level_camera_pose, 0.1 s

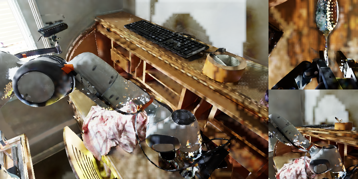R 255 709 311, 31 95 -8, -76 19 -63, 29. Camera 730, 0 63 77, 100 0 0
R564677328531595492424519437029

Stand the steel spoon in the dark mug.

R565679329532595494425521438000
